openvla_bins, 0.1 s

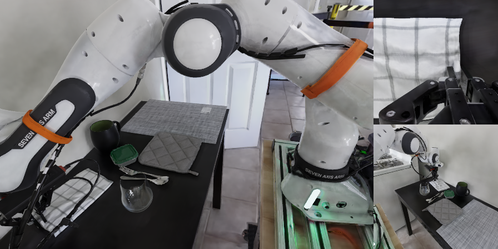R -405 264 597, 5 84 54, -50 49 -71, 9. Camera 546, -5 -84 -54

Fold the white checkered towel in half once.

130 113 124 117 125 134 1
